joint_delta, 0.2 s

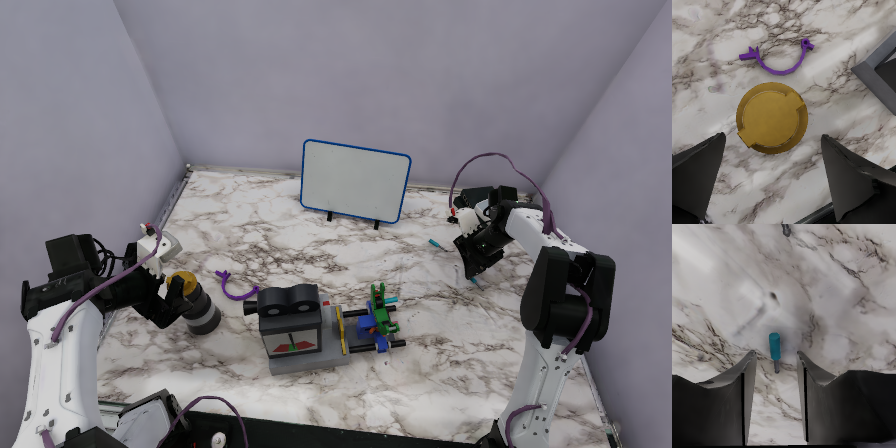R joints -5 125 98 -51 -11 -44, 441 -331 41, 21 17 -96, 65 -76 0, 37. L joints 33 58 49 -52 45 51, 230 342 172, 67 -39 -64, -51 -86 0, 87. Camera -77 5 810, 63 4 -78, 9 -100 3

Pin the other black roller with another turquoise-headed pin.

R504521485528504505501 L500500500500500500499
